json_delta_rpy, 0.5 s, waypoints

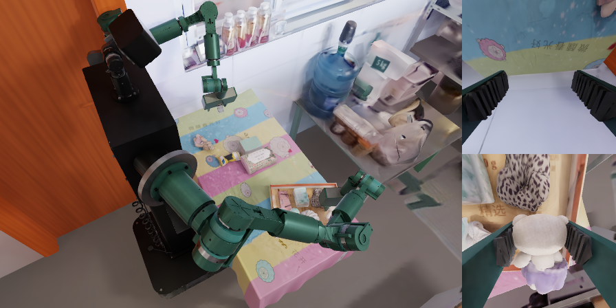R 561 -357 69, 5 8 -100, 90 -44 1, 50. L 349 321 162, 8 48 -88, -99 12 -2, 79. Camera -75 -649 1230, 27 52 -81, 89 -46 0

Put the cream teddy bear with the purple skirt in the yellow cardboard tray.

{"right": {"position": {"x": 0.0, "y": 0.9, "z": -13.6}, "rotation": {"roll": -0.1, "pitch": 0.1, "yaw": 0.0}, "grip": 0.12}, "left": {"position": {"x": 0.0, "y": 0.1, "z": 0.0}, "grip": 1.00}}
